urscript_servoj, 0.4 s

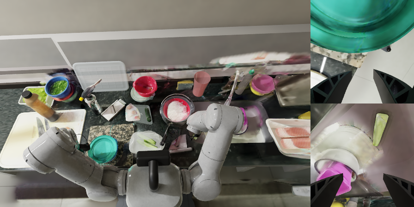R joints -127 79 87 -126 16 16 27, 374 -354 83, 30 -45 -84, 60 77 -20, 63. L joints 101 72 -44 -129 -67 -4 -37, 150 425 113, -16 -1 -99, -88 -46 15, 44. Camera -86 -5 1136, 52 -1 -85, -2 -100 0
servoj([-2.2172, 1.3847, 1.5101, -2.2017, 0.2727, 0.2850, 0.4689]) # right
rq_move(76) # right
servoj([1.7662, 1.2504, -0.7698, -2.2533, -1.1732, -0.0688, -0.6463]) # left
rq_move(129) # left

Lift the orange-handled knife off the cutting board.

rq_move(73) # right
servoj([1.8312, 1.2261, -0.7451, -2.1922, -1.0494, -0.0568, -0.5204]) # left
rq_move(128) # left
